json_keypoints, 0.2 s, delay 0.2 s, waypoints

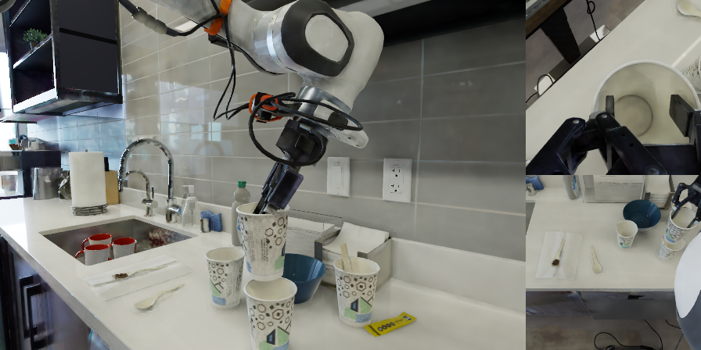R 471 -87 233, -34 35 -87, 69 72 2, 51. Camera 101 -420 350, 75 66 -9, 66 -75 -1
{"arm": {"points": [511.0, -129.7, 337.4, 445.9, -113.2, 231.7, 495.5, -61.7, 233.5]}}

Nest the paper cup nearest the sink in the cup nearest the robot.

{"arm": {"points": [518.5, -143.9, 328.8, 449.9, -127.1, 225.3, 500.6, -76.0, 225.1]}}
